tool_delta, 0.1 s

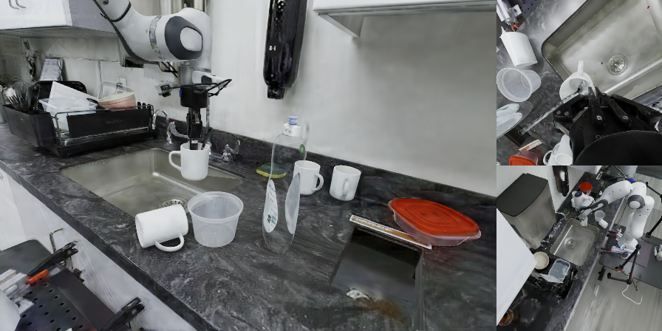R -145 217 688, 0 100 -8, -35 7 93, 6. Camera 490, 3 36 93, 100 -8 0

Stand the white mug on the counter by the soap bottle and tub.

R462475496499496498494
